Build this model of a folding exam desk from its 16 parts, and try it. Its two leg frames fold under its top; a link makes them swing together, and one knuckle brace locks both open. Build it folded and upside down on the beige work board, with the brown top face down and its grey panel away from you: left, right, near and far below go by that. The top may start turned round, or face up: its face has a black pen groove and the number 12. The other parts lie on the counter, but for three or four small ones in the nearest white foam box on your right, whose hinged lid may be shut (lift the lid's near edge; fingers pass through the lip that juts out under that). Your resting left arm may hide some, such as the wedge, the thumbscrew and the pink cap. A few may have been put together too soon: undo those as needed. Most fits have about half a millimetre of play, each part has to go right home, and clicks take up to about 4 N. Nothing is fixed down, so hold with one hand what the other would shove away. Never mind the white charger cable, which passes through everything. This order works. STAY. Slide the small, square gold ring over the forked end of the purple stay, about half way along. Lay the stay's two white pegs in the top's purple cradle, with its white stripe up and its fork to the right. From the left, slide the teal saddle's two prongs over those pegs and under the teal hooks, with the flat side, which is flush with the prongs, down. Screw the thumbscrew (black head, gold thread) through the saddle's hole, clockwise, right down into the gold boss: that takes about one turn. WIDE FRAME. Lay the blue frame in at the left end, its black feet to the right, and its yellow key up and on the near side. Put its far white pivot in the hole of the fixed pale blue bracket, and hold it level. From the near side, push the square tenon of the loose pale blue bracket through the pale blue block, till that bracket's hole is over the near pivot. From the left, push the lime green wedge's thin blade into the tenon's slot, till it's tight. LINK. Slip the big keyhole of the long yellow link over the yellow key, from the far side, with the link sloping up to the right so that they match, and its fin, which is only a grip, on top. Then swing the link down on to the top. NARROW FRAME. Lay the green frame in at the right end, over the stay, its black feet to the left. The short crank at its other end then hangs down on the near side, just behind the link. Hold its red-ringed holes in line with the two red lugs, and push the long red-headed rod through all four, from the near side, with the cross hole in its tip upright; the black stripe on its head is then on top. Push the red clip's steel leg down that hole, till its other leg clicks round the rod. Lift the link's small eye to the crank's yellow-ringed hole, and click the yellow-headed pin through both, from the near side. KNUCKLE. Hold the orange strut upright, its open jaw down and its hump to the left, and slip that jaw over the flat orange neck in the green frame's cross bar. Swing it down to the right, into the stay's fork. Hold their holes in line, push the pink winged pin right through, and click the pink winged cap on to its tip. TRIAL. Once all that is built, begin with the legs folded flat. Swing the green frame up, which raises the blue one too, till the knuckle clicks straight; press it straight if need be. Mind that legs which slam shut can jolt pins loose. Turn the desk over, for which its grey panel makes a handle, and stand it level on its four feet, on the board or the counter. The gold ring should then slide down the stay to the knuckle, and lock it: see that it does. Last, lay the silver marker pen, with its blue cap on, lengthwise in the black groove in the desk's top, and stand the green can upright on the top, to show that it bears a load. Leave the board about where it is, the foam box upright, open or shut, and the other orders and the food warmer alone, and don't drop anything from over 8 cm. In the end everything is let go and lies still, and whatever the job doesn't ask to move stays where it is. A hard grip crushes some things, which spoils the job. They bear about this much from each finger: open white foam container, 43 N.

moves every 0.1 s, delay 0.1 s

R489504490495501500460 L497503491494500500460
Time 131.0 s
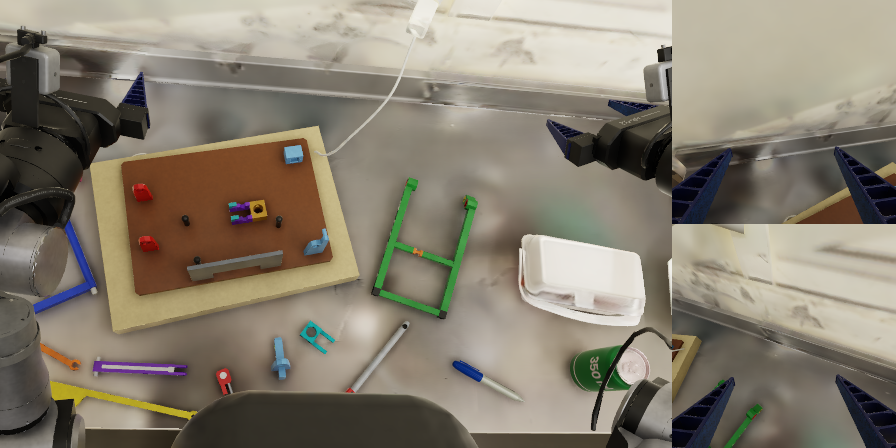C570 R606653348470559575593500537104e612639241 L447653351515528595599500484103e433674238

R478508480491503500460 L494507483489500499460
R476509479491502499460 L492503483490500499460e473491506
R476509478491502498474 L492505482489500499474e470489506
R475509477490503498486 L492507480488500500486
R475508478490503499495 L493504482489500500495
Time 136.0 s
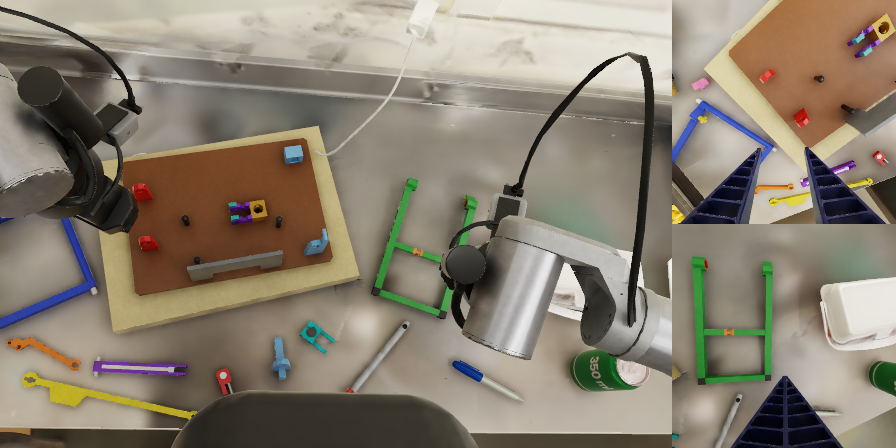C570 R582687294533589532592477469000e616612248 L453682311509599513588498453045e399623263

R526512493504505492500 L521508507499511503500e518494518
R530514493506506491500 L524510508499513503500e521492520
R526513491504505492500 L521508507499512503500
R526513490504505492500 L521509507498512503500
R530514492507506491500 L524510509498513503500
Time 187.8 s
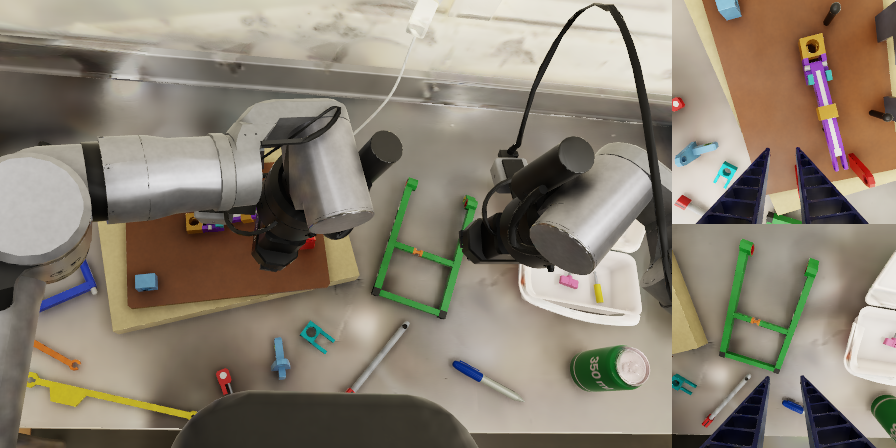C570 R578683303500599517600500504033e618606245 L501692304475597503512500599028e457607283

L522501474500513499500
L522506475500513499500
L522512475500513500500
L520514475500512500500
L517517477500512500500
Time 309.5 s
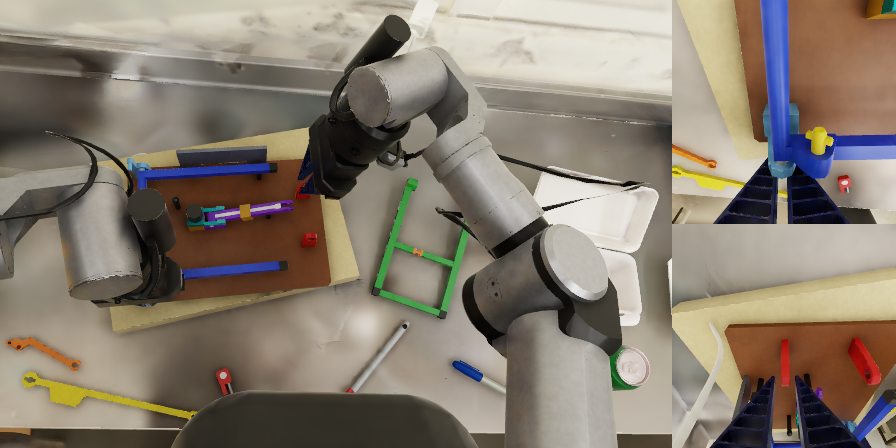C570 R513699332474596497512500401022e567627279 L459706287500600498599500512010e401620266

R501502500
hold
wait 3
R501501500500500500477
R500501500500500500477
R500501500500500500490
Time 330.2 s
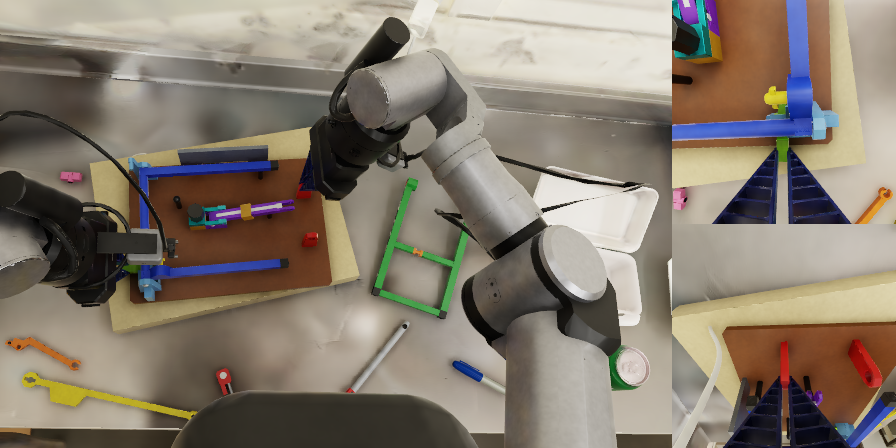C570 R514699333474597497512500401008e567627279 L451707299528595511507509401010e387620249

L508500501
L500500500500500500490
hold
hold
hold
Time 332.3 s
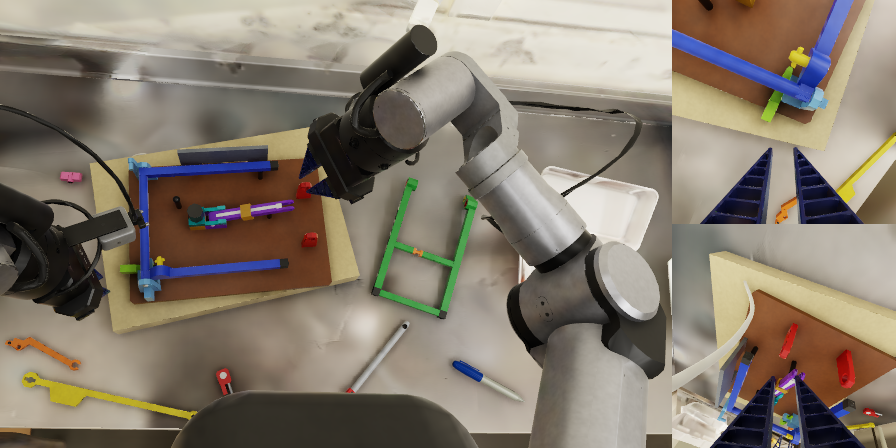C570 R514690330465593509555528422022e581627275 L444702291526596508557491419023e384613243

R501498497511484501500 L493502490494482499500
R500498496511484501500 L492502490494482500500
R500497497511485501500 L493503490494482500500e497501493
R500497497511484500500 L493503490494482499500e497501492
R501498497511484500500 L493503490494482499500
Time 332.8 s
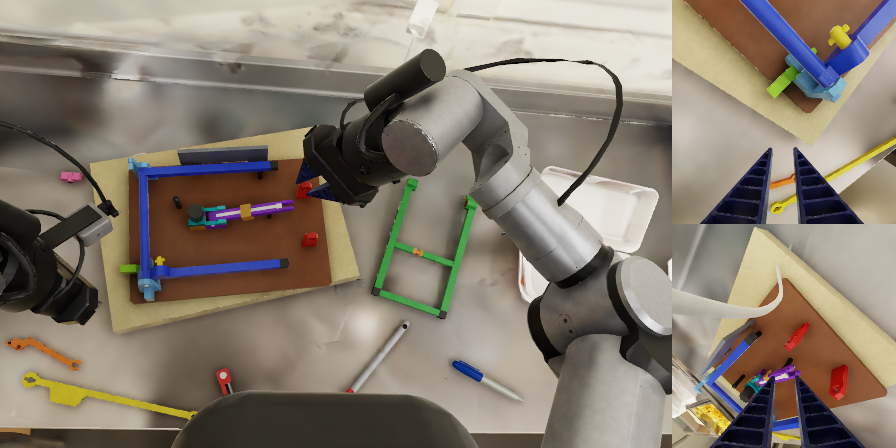C570 R513688328460590517576543452022e587629272 L441703286525597506583481447023e382611240

R500498497511485500500e509507493 L492503490494482500500
R501498497512485500500 L493503490494482500500
R500497496512485500500 L493503489494482500500
R501498497512485499500 L492503489494482500500
R500498497512485499500 L492503489494482500500
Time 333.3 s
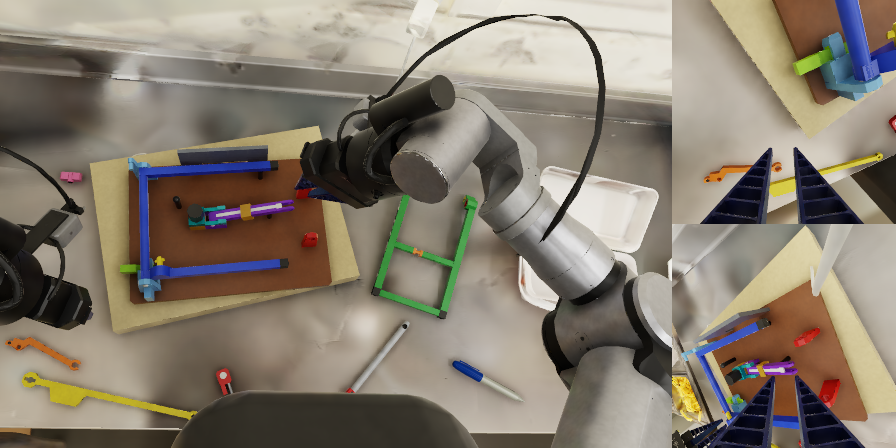C570 R513687326455586524586549485022e592631268 L437704281524597504595477480023e381609237

R500498497513486499500 L492503489494482500500
R500498497513486498500 L493503488494482500500
R500498496513485498500 L493504488494482500500
R500498496513486498500 L493504489495482500500
R501499496512487497500 L492503489495481501500
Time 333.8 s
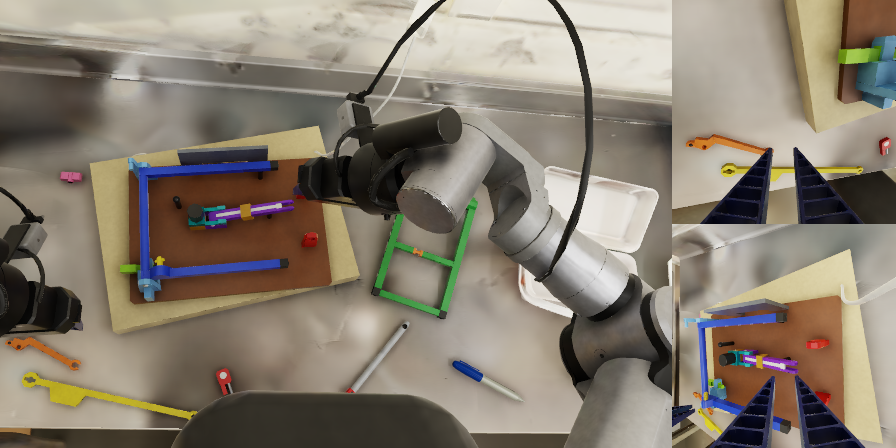C570 R512685325451581531587546516022e596631265 L434706277524597503596476511023e380606234

R500498496513486497500 L492503488494482501500
R501498497514486497500 L492504489494482500500
R501499496513487497500 L492504489494482500500
R500499496513487497500 L492503489494482501500
R500499496514487496500 L493503489494481501500
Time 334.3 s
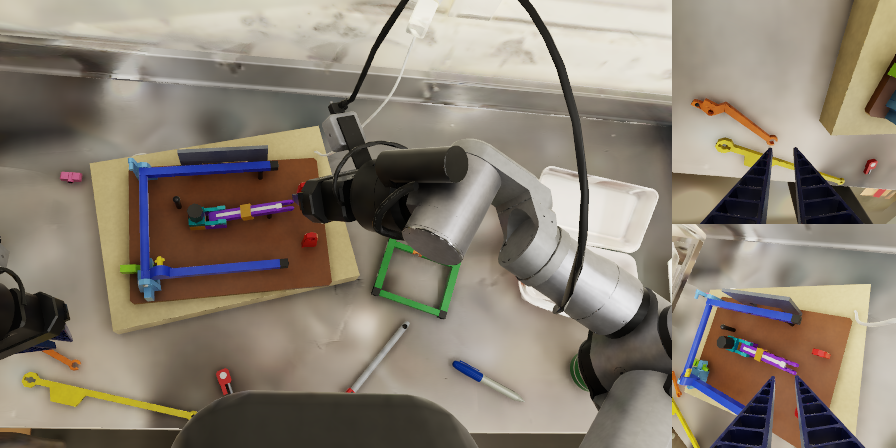C570 R511684323446576538581533548022e601631262 L431707272522598501587480546023e380603231

R500499496514487496500 L493503488495481501500
R500498495514487496500 L492503488495482501500
R501498496514488496500 L492503488494482501500
R500499495514488495500e507505491 L493504489494482501500
R500499495514488495500e506505491 L493504489495482501500
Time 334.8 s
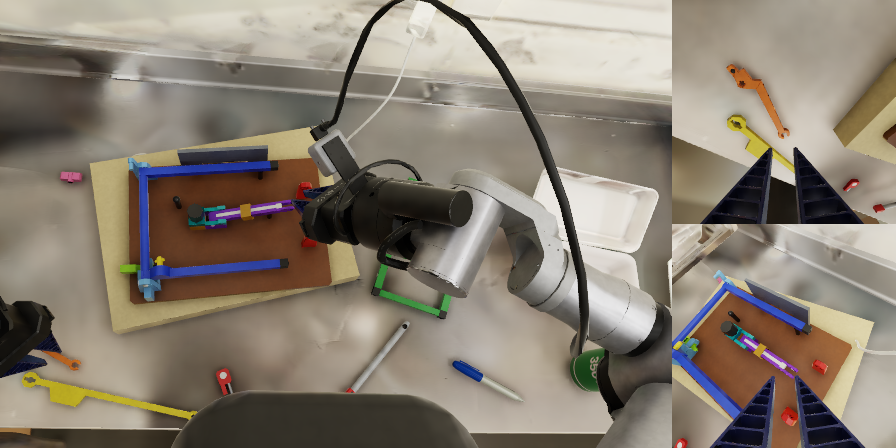C570 R511682321443569544567508574022e605631257 L427709266521598499563488576023e380599229

R499498496514488496500 L492503488495482501500
R501498497515489495500 L492503488494482501500
R501499495515489494500 L493503488494481501500
R500499495515489494500 L492503489495481502500
R500499496515489495500 L492503488495482502500
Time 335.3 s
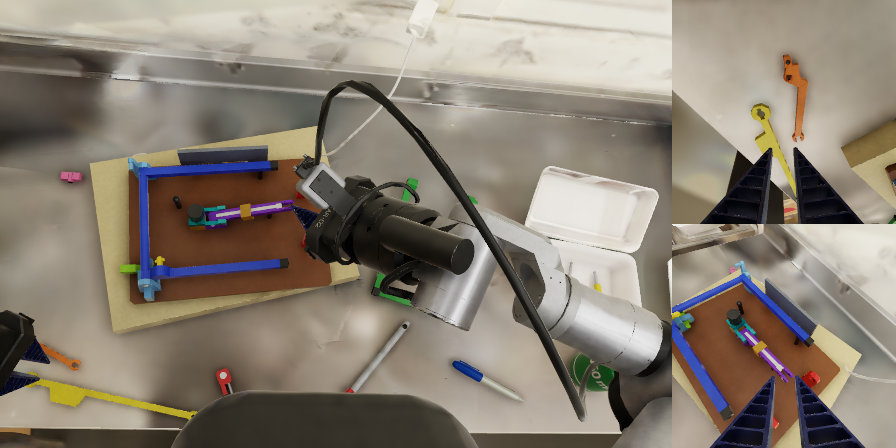C570 R510680320440562550552483584022e608632254 L424710262520598497536496593023e380596227

R500499495515489494500 L493503488495482501500
R500499495515490494500 L495502492497490501500
R499499495515490494500 L498501496
R500500495515491493500
R500499495515491493500
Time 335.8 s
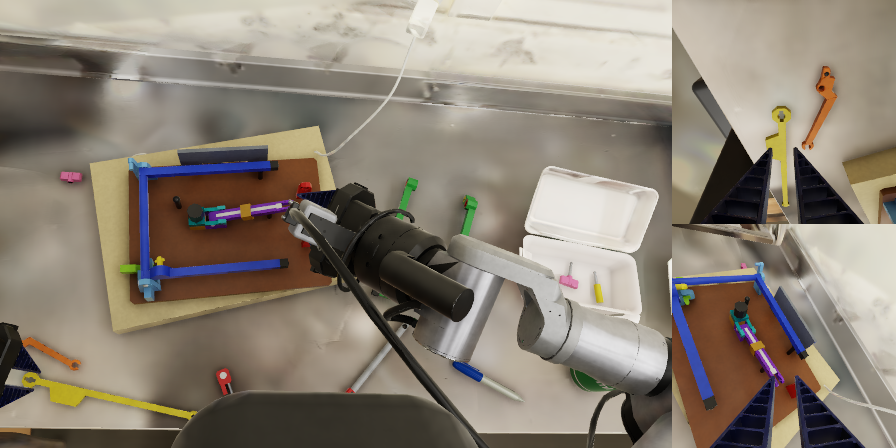C570 R509679318437554556530451582022e611633249 L423711259519598496522500598023e380594226

R500499495515491494500
R501499496515491493500
R501500495515492493500
R500499496516492493500e503510488
R500500495516492493500
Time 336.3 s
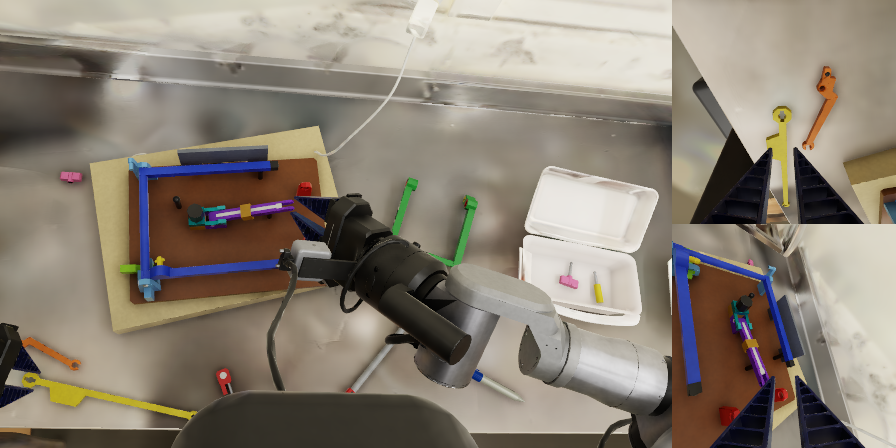C570 R509678316435547559511429569022e612635245 L423711259519598496522500598023e380594226

R499498496516493493500
R499499495516493492500
R498499494515493492500
R499499495515493493500
R499498495516494493500
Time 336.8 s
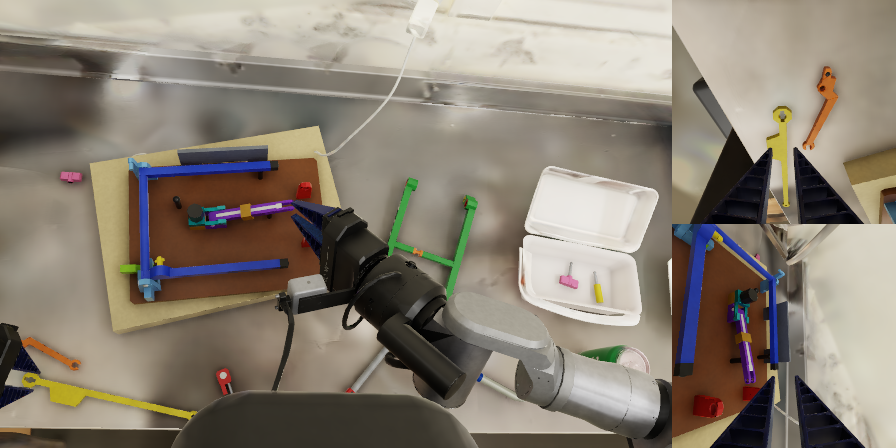C570 R508675315432537564490410542022e613639239 L423711259519598496522500598023e380594226

R500500496516495492500
R500500495516494492500
R500500496516494492500
R501501497516496491500
R501502498509498495500
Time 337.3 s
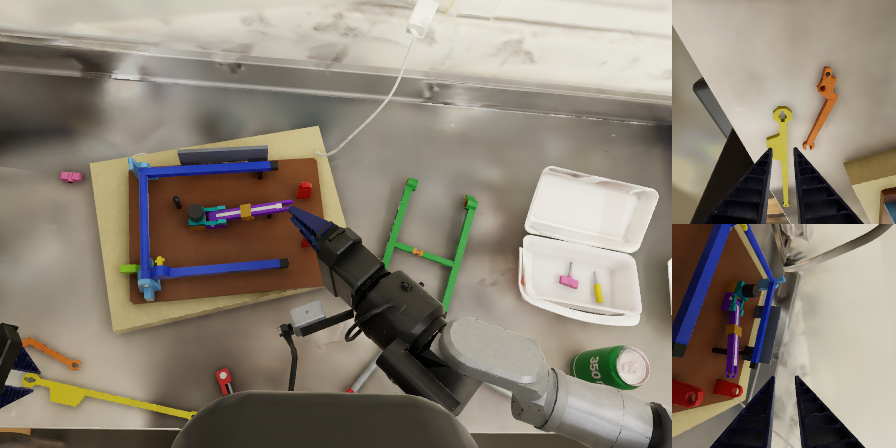C570 R507674312431528567474404513022e613642235 L423711259519598496522500598023e380594226

R501503499
R501502501
R501501501
R501501501
R502501502
R501501501
hold
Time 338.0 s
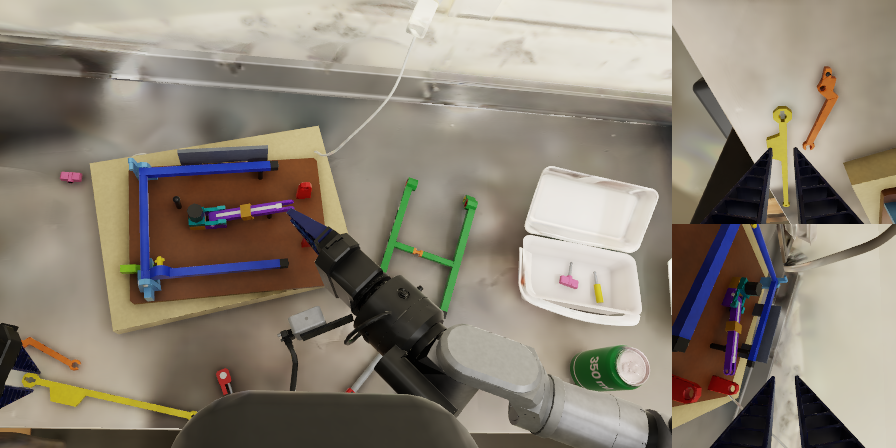C570 R508674312431528567473405513022e613644233 L423711259519598496522500598023e380595226

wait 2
L500507500
L501512500
L503513499
L502508500
L502507500
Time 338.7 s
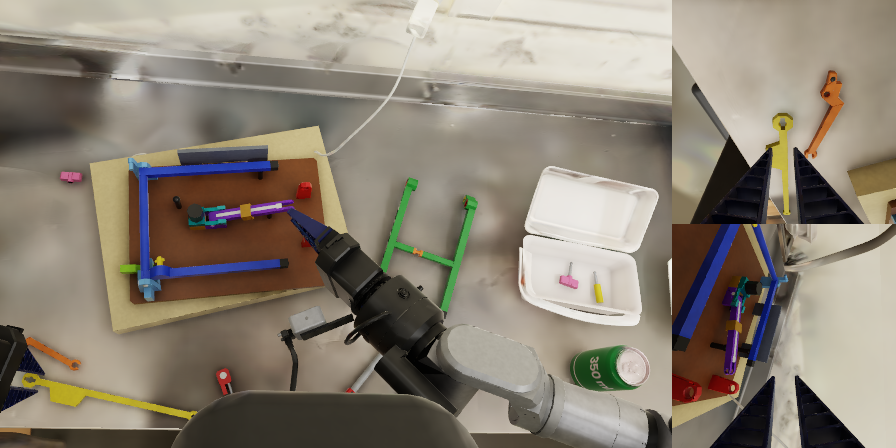C570 R508674312431528567473405513022e613644233 L423715259519598496522500598023e379598227

L501507500
L502508500
L502508501
L502506500
L501505500
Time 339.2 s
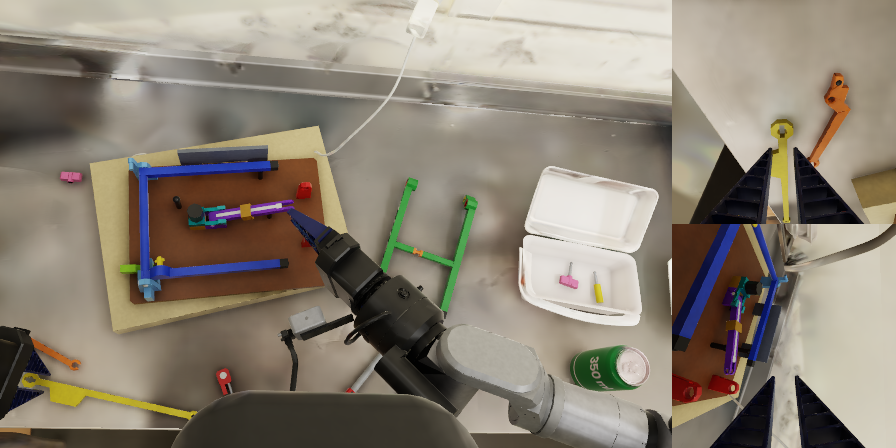C570 R508674312431528567473405513022e613644233 L424718258518598496522500598023e379601227

L501503500
hold
hold
hold
L500500501500499499476
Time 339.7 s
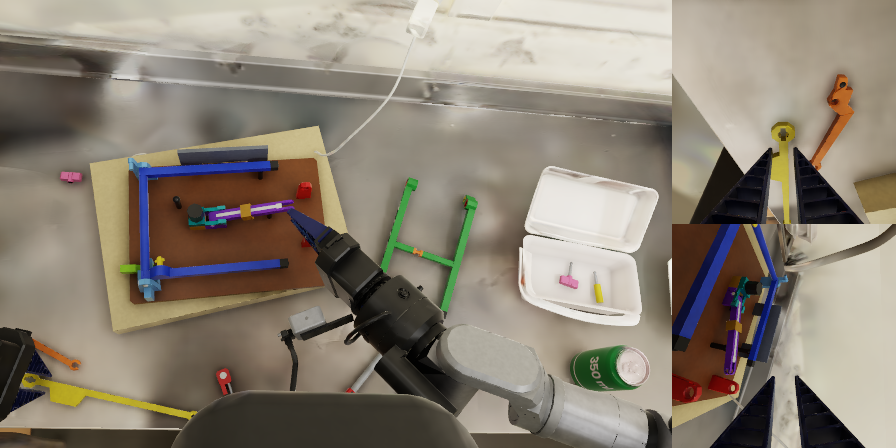C570 R508674312431528567473405513022e613644233 L424719258518598496522500598023e379602228

L500500501500499499476
L499500500500500500489
L499500500500500500492
L499500500500500500492
L499500500500500500492
hold
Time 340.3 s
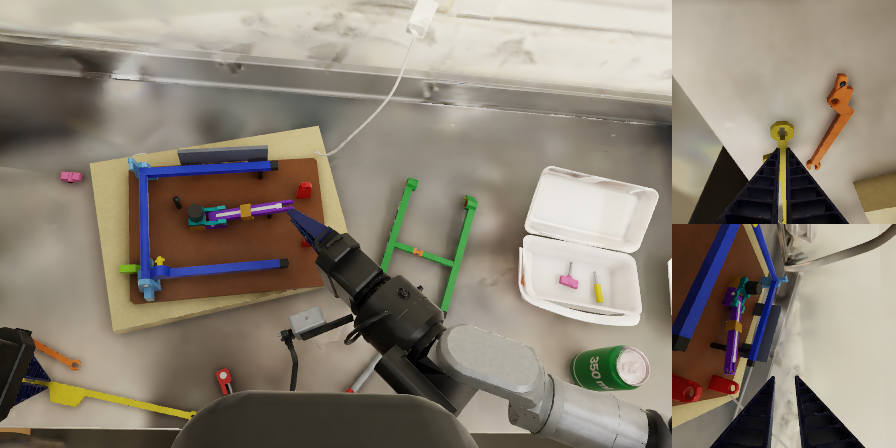C570 R508674312431528567473405513022e613644233 L424719258519598496521500598008e379599227

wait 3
L500485500
L500469500
L502454503501499499492
L503448502500497497492
L503445506500497497492
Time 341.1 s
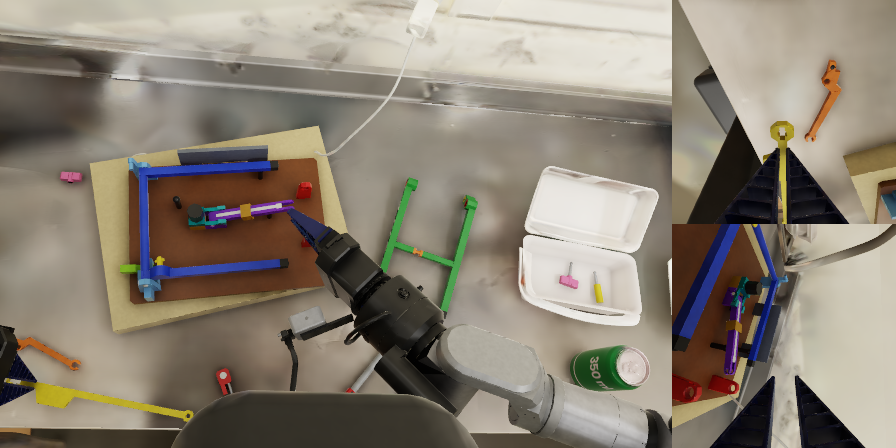C570 R508674312431528567473405513022e613644233 L424699258522597495517501599008e382587224

L503446509500497497492
L507454523500498497492
L510462536499497498492
L512476542500498498492
L511489540501499497492
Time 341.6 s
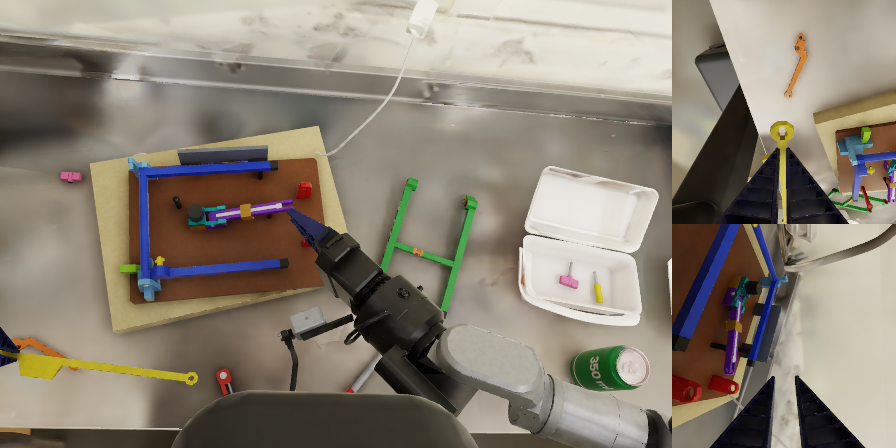C570 R508674312431528567473405513022e613644233 L427681269526596493512504599008e385580223

L511495537500498497492
L507496524
L508496524501499498492
L509497531500498498492
L513496538500498497492
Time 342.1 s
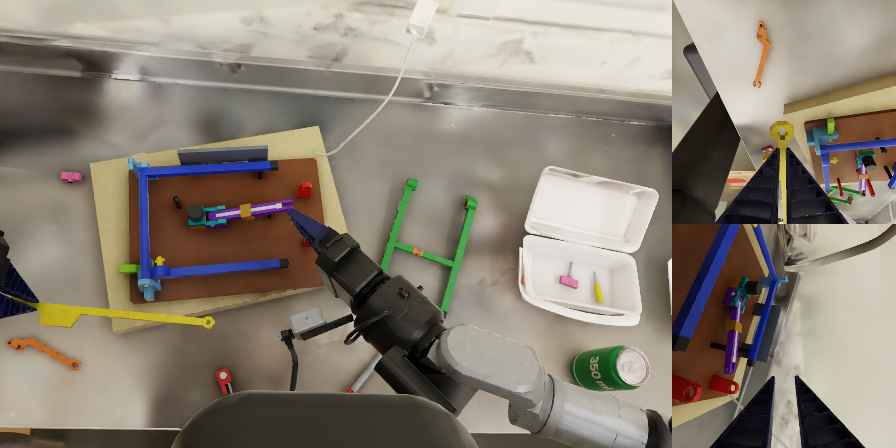C570 R508674312431528567473405513022e613644233 L432680285529595493508505600008e382597233

L508497524
L508497524501499498492
L509497531500498499492
L513497536500498498492
L508497523e508519520
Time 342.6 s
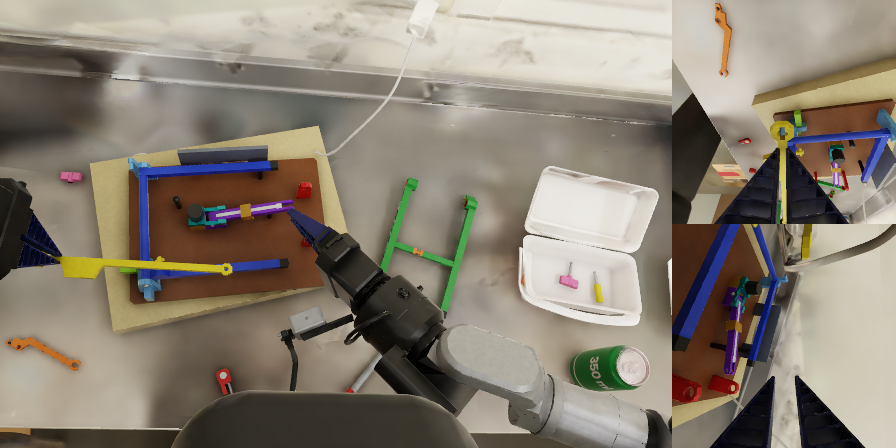C570 R508674312431528567473405513022e613644233 L436679298532595493506505600008e384609244

L508497522499499498492e510517520
L511497530499498497492
L513497537500497497492
L507498522
L513498520499499499492
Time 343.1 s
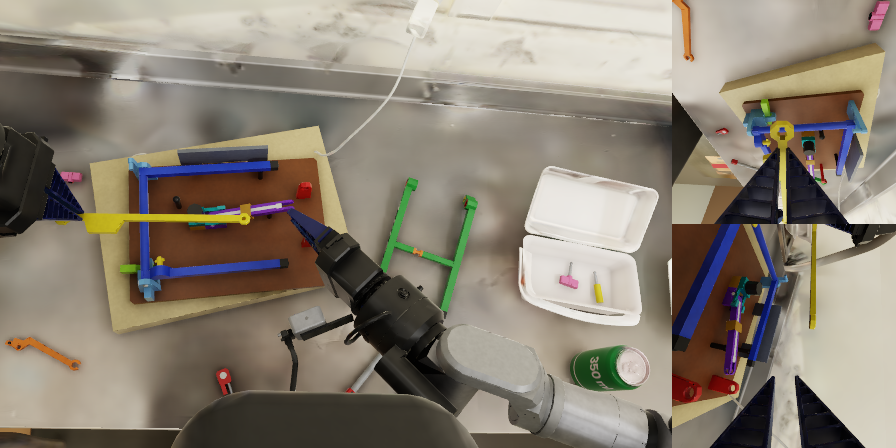C570 R508674312431528567473405513022e613644233 L440679311535593493502506600008e392617256

L520498525499499498492
L525497530499498497492
L513498518
L520499511500499499492
L529500510499498498492
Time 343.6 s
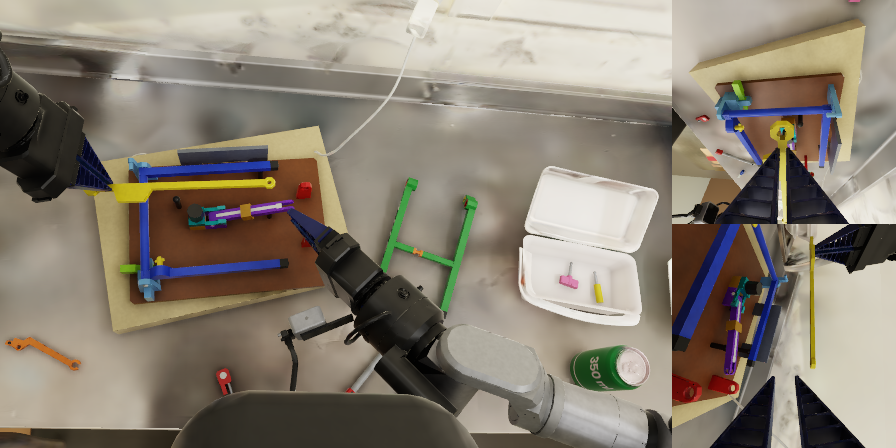C570 R508674312431528567473405513022e613644233 L451679321538592492499509600008e401620266

L538500512499499497492
L521499508
L523499503500499499492
L531500502499498499492
L540501500499500498492
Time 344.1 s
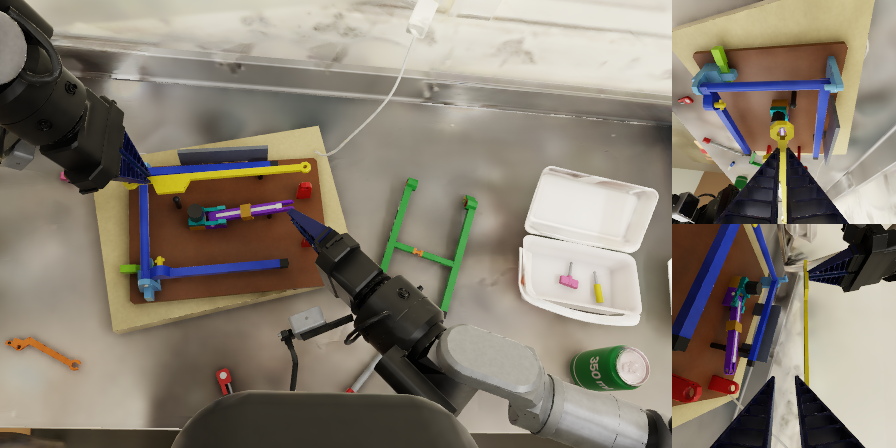C570 R508674312431528567473405513022e613644233 L464679323540591491496511599008e407621270

L524500501
L524500500500500498492
L532500501499498498492
L537500499499499498492
L525499500
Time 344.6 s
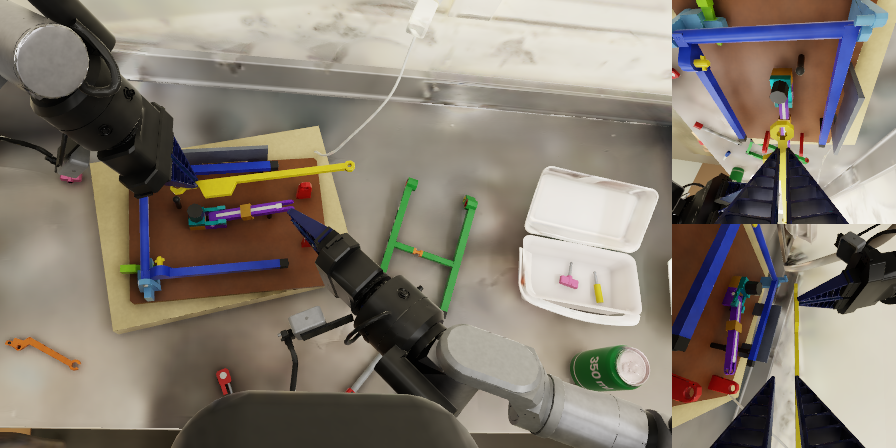C570 R508674312431528567473405513022e613644233 L479680323543590491493513599008e413623274

L520500500500500499492
L520500500
L520500499500500498492
L516499500
L513499499499499499492
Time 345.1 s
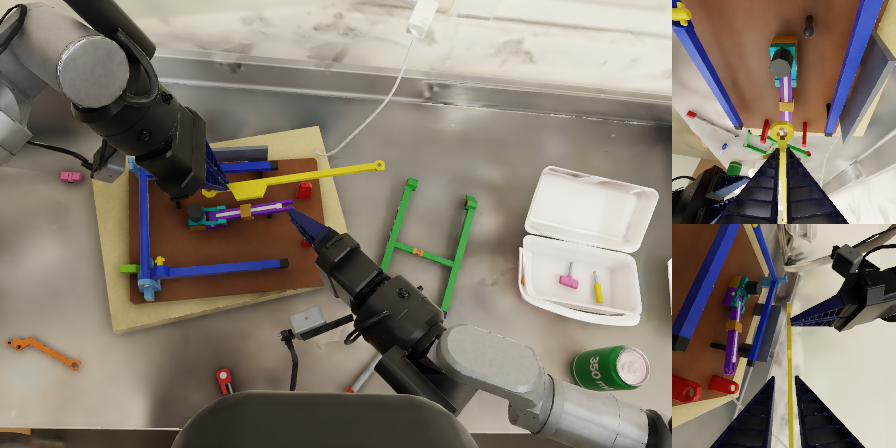C570 R508674312431528567473405513022e613644233 L487681323544589491493514599008e417625276

L511499500
L510499500
L510499500
L510499500
L510499500
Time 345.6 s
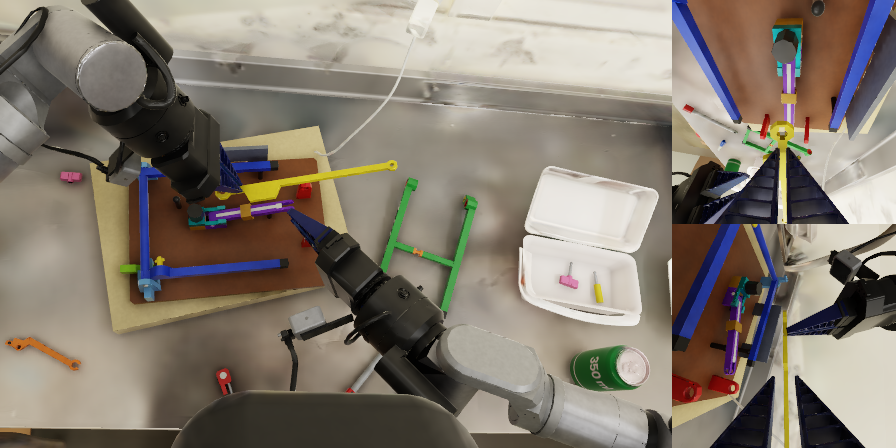C570 R508674312431528567473405513022e613644233 L492681322545589490492515599008e420625277

L506499500
L503498500
L502498501
L502499500
L502499500
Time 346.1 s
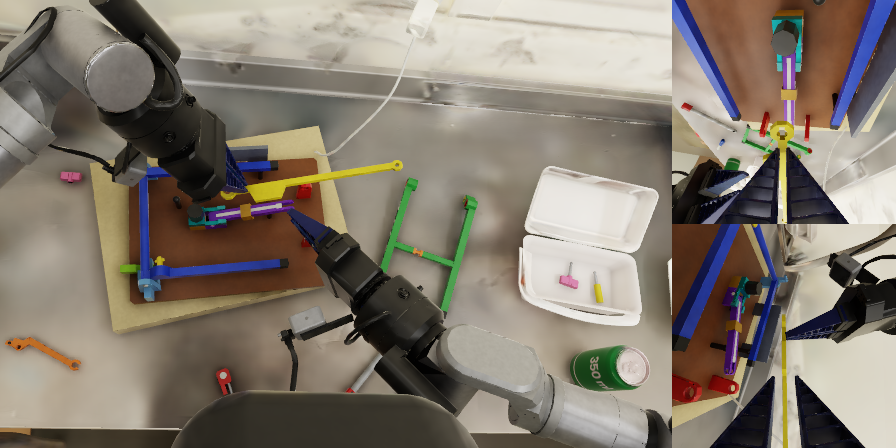C570 R508674312431528567473405513022e613644233 L492681323545589490492515599008e421625277

L502499500
L502499500
hold
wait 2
R493503507
R488506512
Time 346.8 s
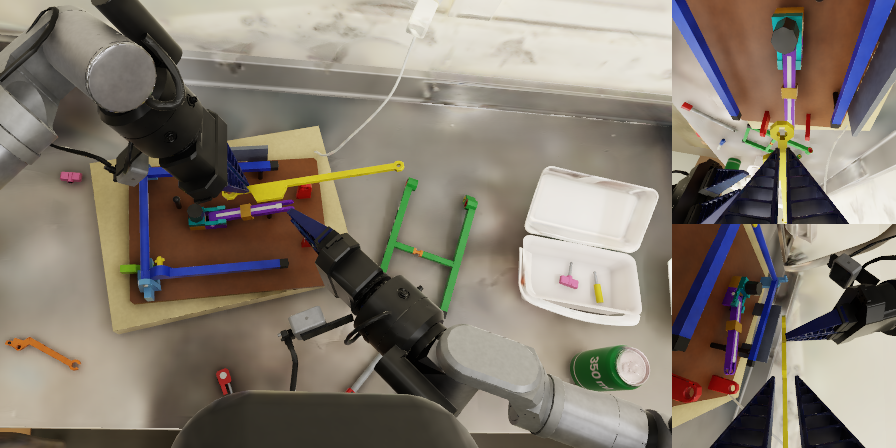C570 R506675314431528567473404513022e612645235 L493681322545589490492515599008e421625277

R489507514500500501500
R494505509
R495504507
R494504507
R494504507
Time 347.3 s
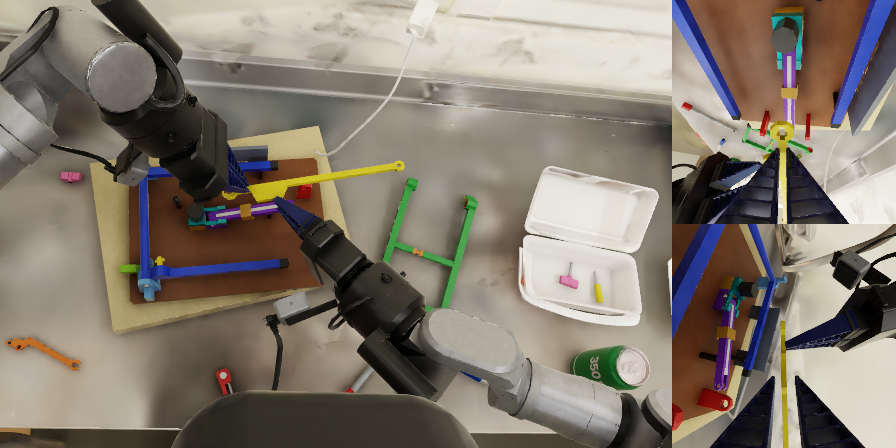C570 R502677318431527567474404512022e608648238 L493681322545589490492515599008e421625277

R495503506
R496503506
R497503504
R497503504
R497503505
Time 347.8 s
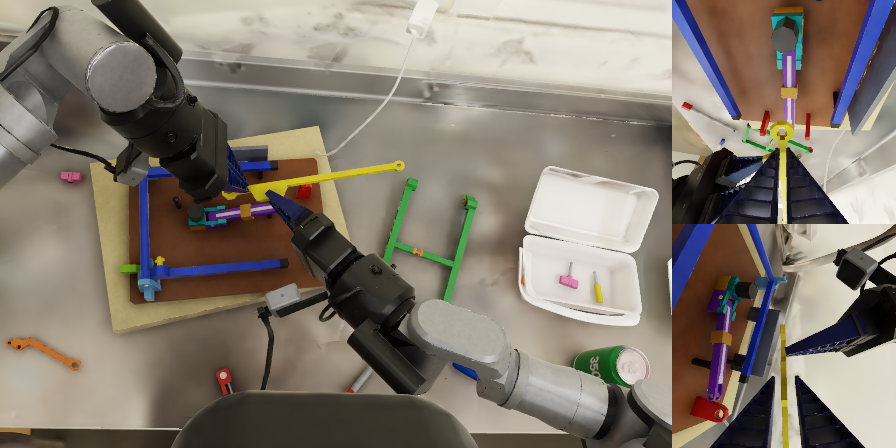C570 R499678320431527567474404512022e606649241 L493681323545589490492515599008e421625277

R498502504
R500502502
hold
hold
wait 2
R500500500500500500477
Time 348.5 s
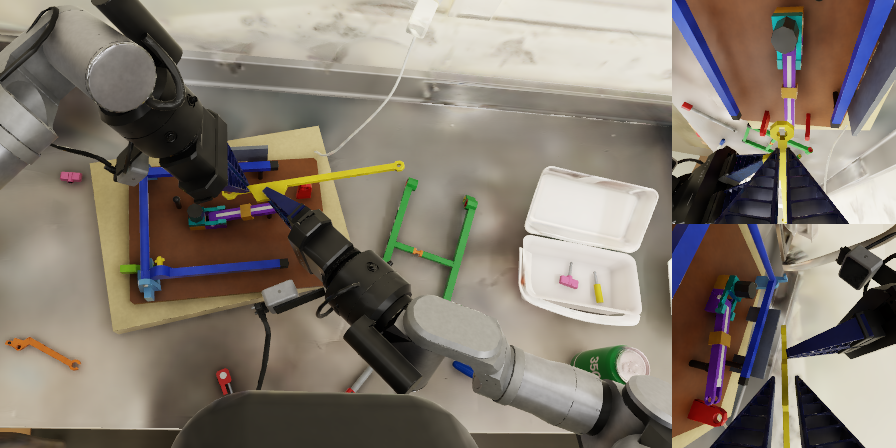C570 R499678321431527567474404512016e605649242 L493681323545589490492515599008e421625277

R500500500500500500477
R500500500500500500490
R500500500500500500495
R500500500500500500495
R500500500500500500495
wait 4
L500500500500500499518
L500500500500500499518
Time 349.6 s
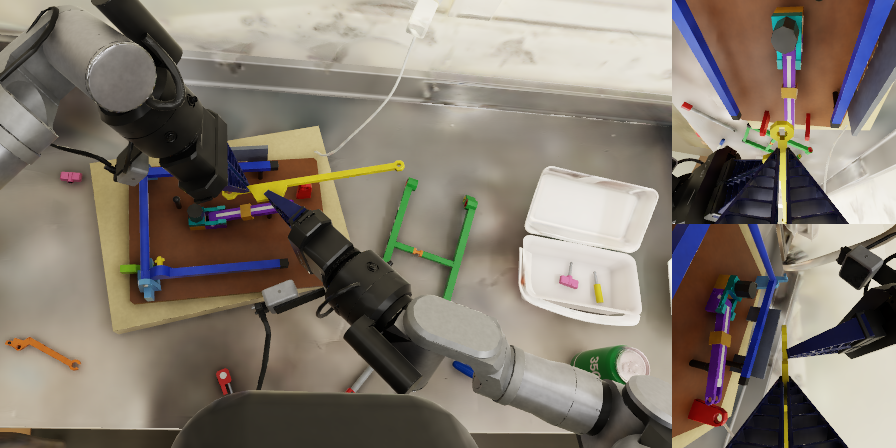C570 R499678321431528567474404513006e605649242 L493681323545589490492515599017e421625277

L500500500500499500514
hold
hold
hold
hold
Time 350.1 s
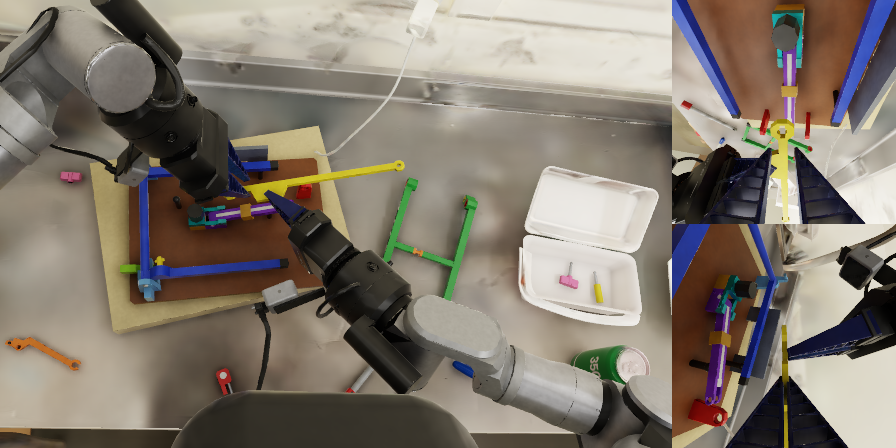C570 R499678321431528567474404513006e605649242 L493680322545589490492515599025e419624277

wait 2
L493488501
L487476502
L478475508502500499500
L471484510503499498500
L476492508
R496501498494501499495 L478503507502499498500
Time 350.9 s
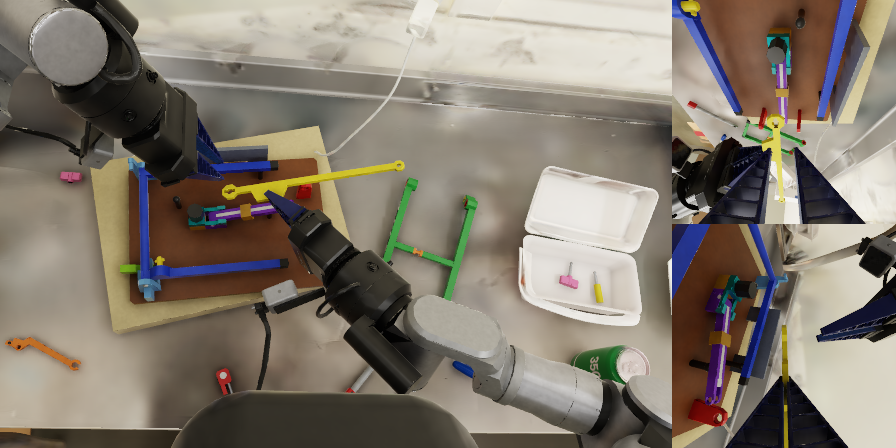C570 R499678321431528567474404513006e605648243 L482672326546588493491512599025e415622275

R492503495489502498495 L474511509504499498500
R489498494489501497495 L469515511503497498500
R490500494489501497495 L474519510503498498500
R490499495489501496495 L476524509504498498500
R490500494488502496495 L477527507504498498500
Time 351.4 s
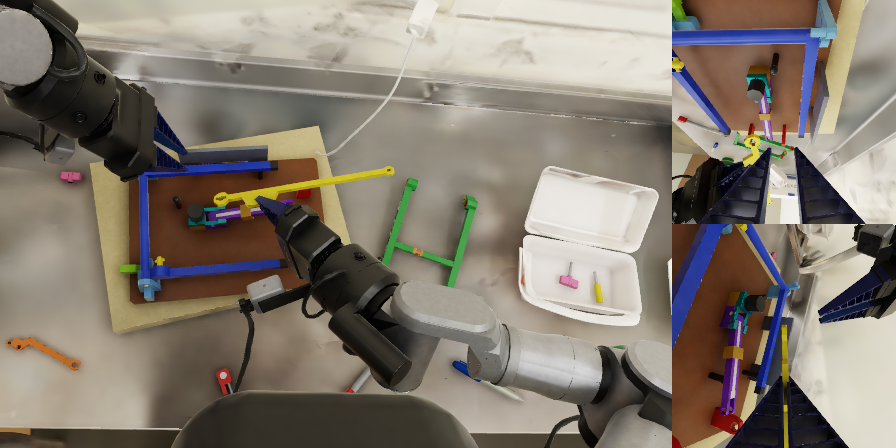C570 R495681319435546561471411536006e602643253 L469681331550587500490505599025e409625271

R492496497495501499495 L486516504
R493498497494501499495 L486516505502498498500
R492502495489502497495 L482520508504499498500
R490499496489502496495 L476528507503498498500
R489500495487504496495 L487515505e502511497
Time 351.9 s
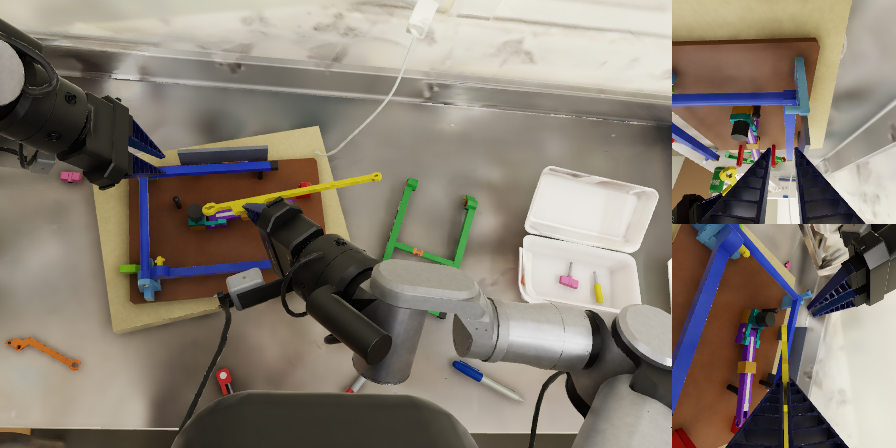C570 R491682316439559553469421552006e595637263 L460692335552585507488500599025e406629267

R487501495484505495495 L497505501
R485500495484506494495 L503498501
R487500497485507494495e465492520
R486500495484507493495
R487500496484507493494
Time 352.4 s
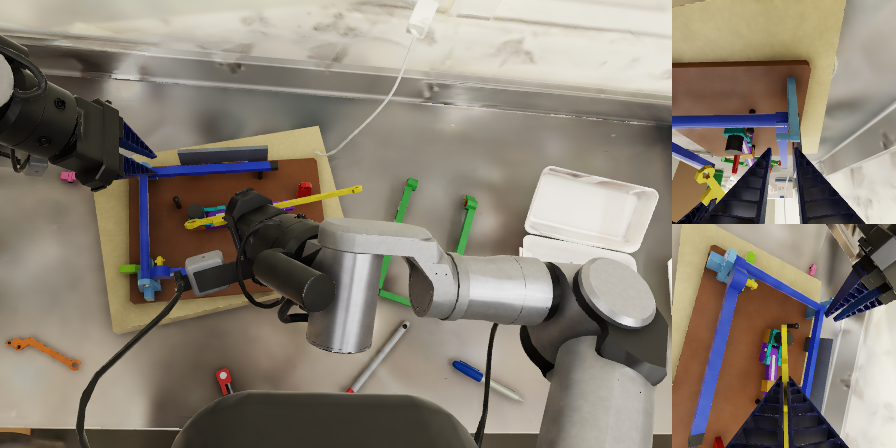C570 R483684311453581535469448579006e578632274 L459693335553585507487500599025e406632267

R486499496485507493494
R488502496485509492495
R487501496485509492495
R487502496485509492495
R488501497487509492495
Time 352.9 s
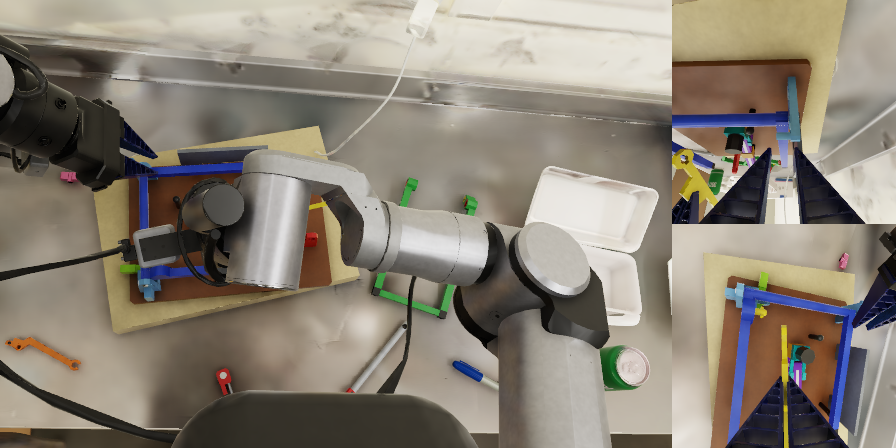C570 R477686308467593517475474594006e561627279 L459693335553585507487500599025e406632267

R491501497489507492495
R493501498491506494495
R496500500496504497494
R497500500497503497495
R496500498495504495495
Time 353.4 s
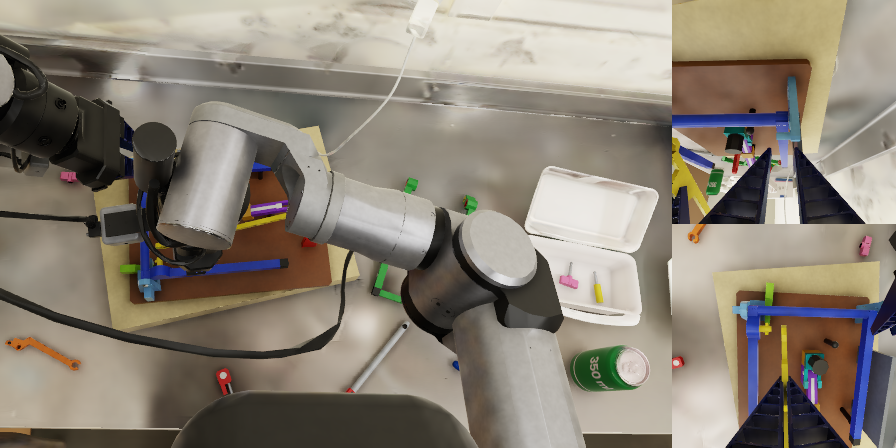C570 R474686306476597506483490598006e547623280 L459693335553585507487500599025e406632267

R494500497493504495495e478483498
R495500498494504495495e479482498
R498501502497504496495
R499501501498502498495
hold
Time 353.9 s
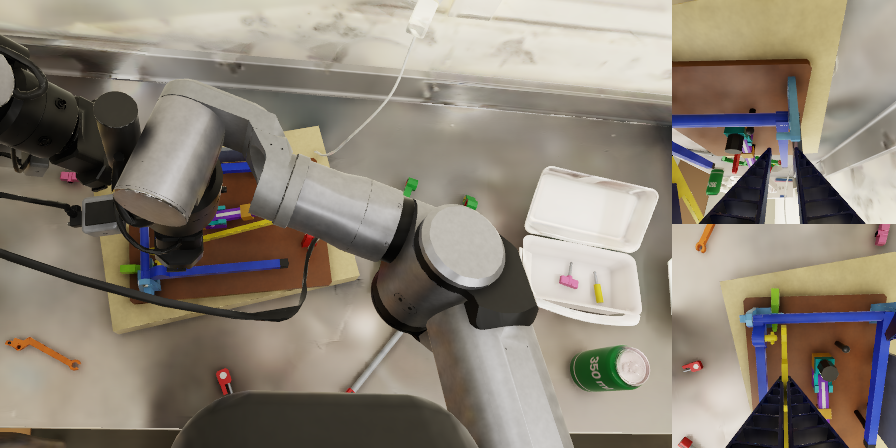C570 R471687305482598497488500599006e539619279 L459693335553585507487500599025e406632267

hold
hold
hold
L504505501
L507509501
L507510500
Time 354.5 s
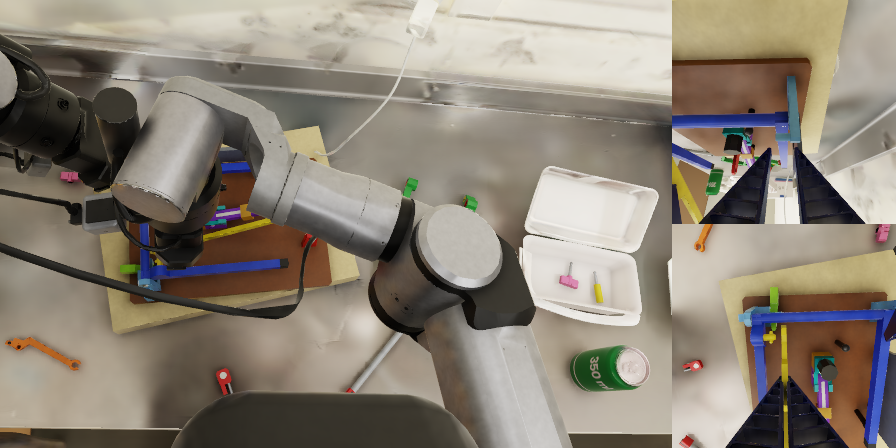C570 R471687305483598497488500599006e538618279 L461695335553584507487500599025e407632267

L504509500
L504507501
L503506501
L503506501
L503506501
